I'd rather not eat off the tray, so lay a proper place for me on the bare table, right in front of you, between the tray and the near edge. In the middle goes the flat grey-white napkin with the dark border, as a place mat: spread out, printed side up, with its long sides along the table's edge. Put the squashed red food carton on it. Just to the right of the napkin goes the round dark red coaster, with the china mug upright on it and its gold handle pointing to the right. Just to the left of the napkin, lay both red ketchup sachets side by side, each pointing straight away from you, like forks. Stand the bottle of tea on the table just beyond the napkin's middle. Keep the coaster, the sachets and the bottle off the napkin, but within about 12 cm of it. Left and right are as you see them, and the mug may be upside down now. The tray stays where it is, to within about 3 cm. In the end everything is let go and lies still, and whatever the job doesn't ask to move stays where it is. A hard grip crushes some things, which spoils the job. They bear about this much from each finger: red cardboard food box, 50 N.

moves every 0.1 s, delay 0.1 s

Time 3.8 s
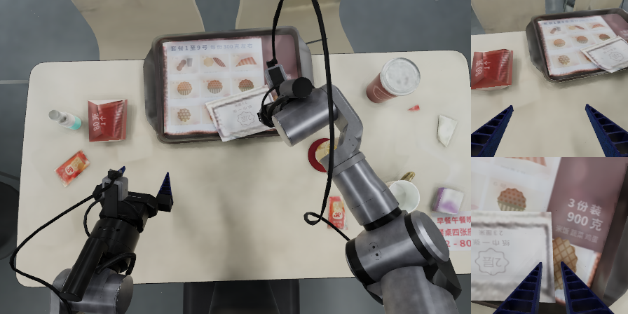C585 R529713300488594532594500535028e563629223 L449691258514561578599496486103e437644139

hold
hold
hold
R500501500500500500472
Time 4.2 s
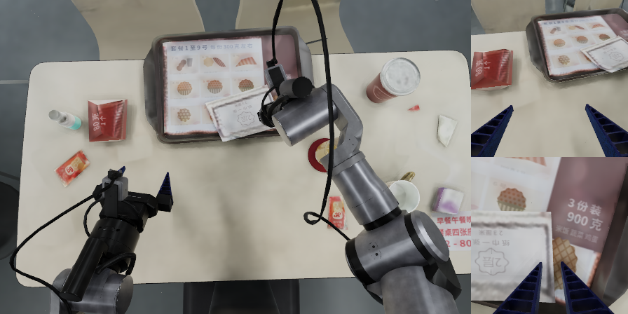C585 R529713300488594532594500535028e563629223 L449691258514561578599496486103e437644139

R500500500500500500472
R502501499500500500484
R501501499500500500492
R501501499500500500492
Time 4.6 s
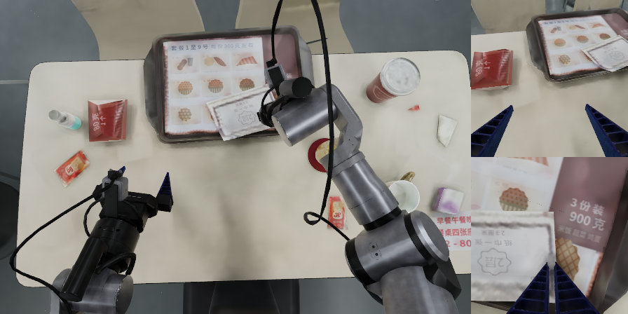C585 R528713300487594533594500535009e563629223 L449691258514561578599496486103e437644139

R501500499500500500492
hold
hold
hold
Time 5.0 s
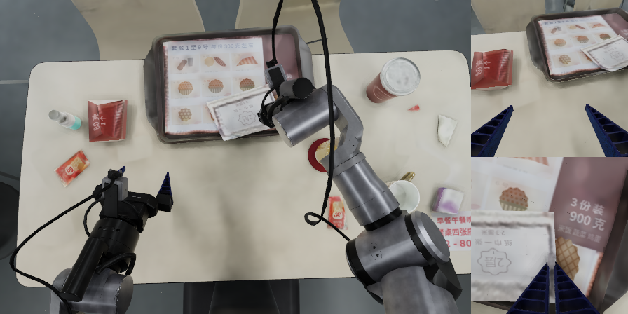C585 R528713300487594533594500535009e564629223 L449691258514561578599496486103e437644139

hold
R500488498
R499476497
R493475486501500501492
R489481473
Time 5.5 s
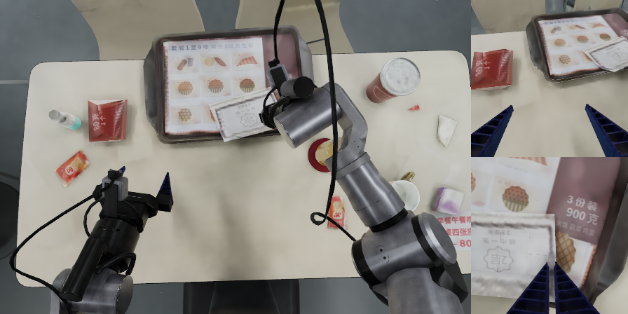C585 R530710298489594531594500535009e566629223 L449691258514561578599496486103e437644139

R490491465501501500492
R489495465501502500492
R489498463501502501492
R490498463
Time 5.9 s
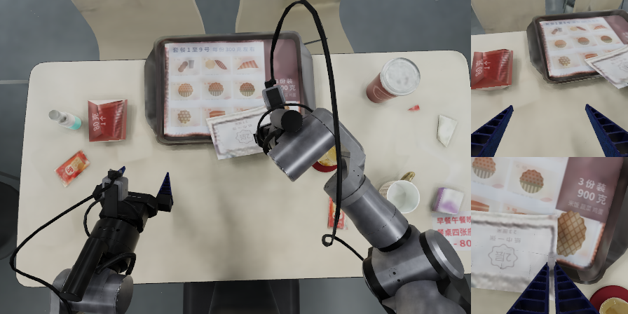C585 R526706283490594532595500531009e573636214 L449691258514561578599496486103e437644139

R491498463501502501492
R492497463501503501492
R492498463501503501492
R493498463501503500492
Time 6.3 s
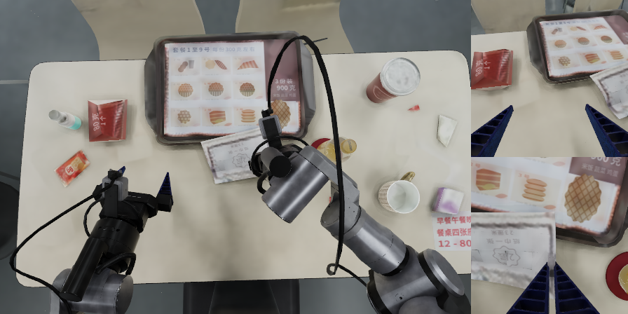C585 R523706267491594533597500526009e576641205 L449691258514561578599496486103e437644139

R493498463501504500492
R493498463501504501492
R492503463500504502492
R494508464500504501492
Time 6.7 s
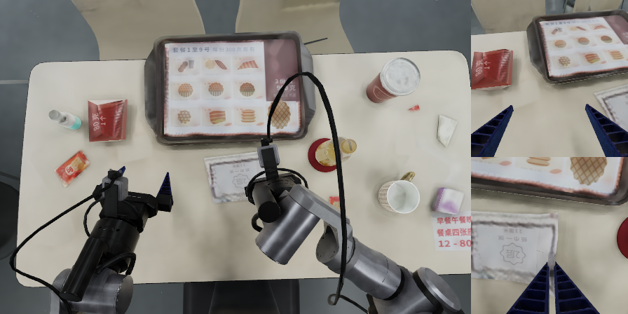C585 R522706252494594534598499519009e577645195 L449691258514561578599496486103e437644139

R494513465500504501492e504505479
R494515466500504501492e504505479
R497513473501503501492
R496510476501503501492
